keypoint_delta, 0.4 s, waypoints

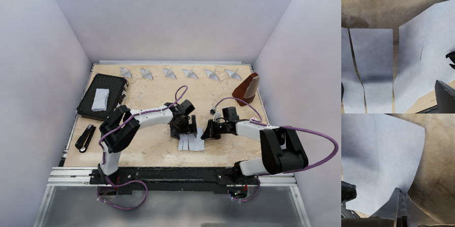R 176 840 308, -67 72 17, 74 67 8, 0. L 89 827 310, 36 93 2, 93 -36 1, 87. Camera 856, 0 88 48, 100 0 0

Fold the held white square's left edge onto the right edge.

R500505496507508497508506496 L476488502546434504588488502
